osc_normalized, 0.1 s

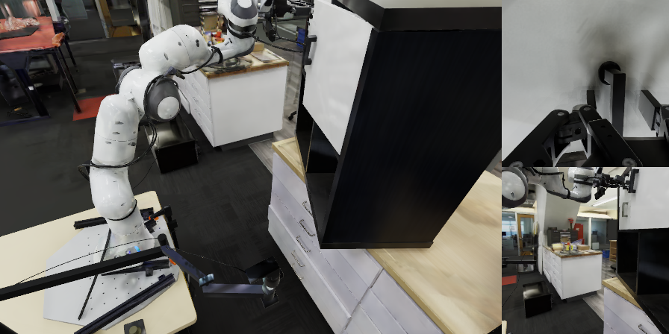R 820 111 665, 94 -33 -7, 34 94 6, 47. Camera 102 -763 843, 36 68 -64, 89 -46 2

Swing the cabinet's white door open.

[-0.086, 0.043, -0.004, 0.000, 0.000, 0.000, -0.21]
